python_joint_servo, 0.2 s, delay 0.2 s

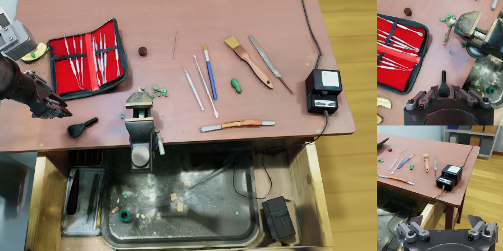R joints -132 49 109 121 50 -34 -55, 295 -450 106, 74 31 -60, 39 -92 0, 90. L joints -92 -57 137 -103 -92 31 37, 469 219 110, 13 -22 -97, -87 -50 -1, 25. Camera 169 -25 719, 38 -2 -93, -6 -100 0
right.servo_j([-2.306, 0.859, 1.900, 2.117, 0.872, -0.599, -0.968])
right.gripper.move(0.090)
left.servo_j([-1.603, -0.992, 2.398, -1.803, -1.612, 0.547, 0.653])
left.gripper.move(0.025)

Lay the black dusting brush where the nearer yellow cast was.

finish()
